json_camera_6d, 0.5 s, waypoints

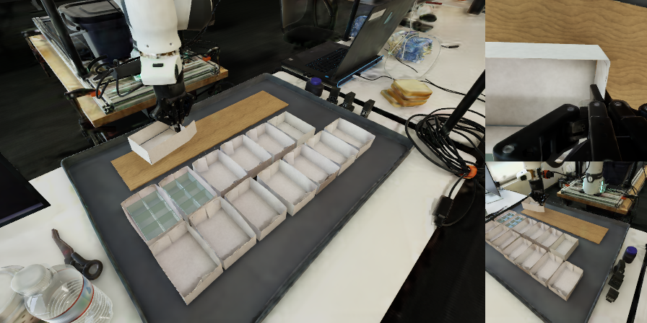R -176 -90 645, -3 70 72, 61 -56 56, 2. Camera 469, 1 -70 -72
{"arm": {"position": [-0.176, -0.090, 0.645], "rotation": [-0.793, -0.453, 0.408, 0.609, -0.557, 0.564], "gripper": 0.002}}

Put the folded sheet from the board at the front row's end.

{"arm": {"position": [0.000, -0.163, 0.700], "rotation": [-1.000, 0.009, -0.024, -0.023, -0.721, 0.692], "gripper": 0.000}}
